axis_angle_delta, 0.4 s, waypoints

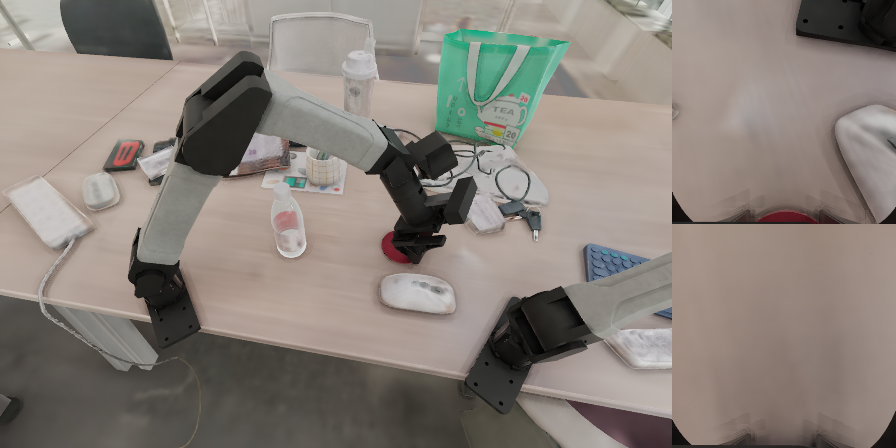R 135 -763 15, -5 -31 -95, -97 23 -2, 54. L 176 -158 13, -20 -57 -79, -94 33 0, 56. Camera -218 -49 542, 63 10 -77, 16 -99 0

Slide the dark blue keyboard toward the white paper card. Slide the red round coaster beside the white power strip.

right position: 0.5 4.0 -0.4; rotation: 0.99 0.02 0.10 6.3; gripper: 5.4
left position: 0.5 4.2 -2.4; rotation: 0.99 0.11 0.07 5.7; gripper: 5.8
